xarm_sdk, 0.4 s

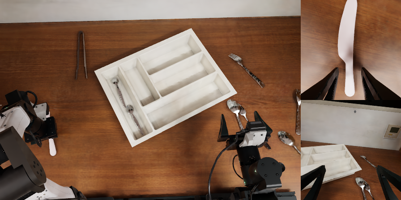R 243 -238 196, 100 4 -8, 4 -99 10, 94. L 251 387 13, 1 -1 -100, 25 -97 1, 42. Camera 27 35 894, 37 -2 -93, -3 -100 0
right.set_servo_cartesian([242.9, -237.8, 195.7, 127.4, -82.5, 54.9])
right.set_gripper_position(850)
left.set_servo_cartesian([250.7, 386.5, 13.3, 179.6, -0.3, 14.7])
left.set_gripper_position(383)

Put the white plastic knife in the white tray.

right.set_servo_cartesian([242.9, -237.9, 195.8, 126.9, -82.5, 55.4])
left.set_servo_cartesian([250.8, 387.8, 13.6, 180.0, -0.6, 14.7])
left.set_gripper_position(0)
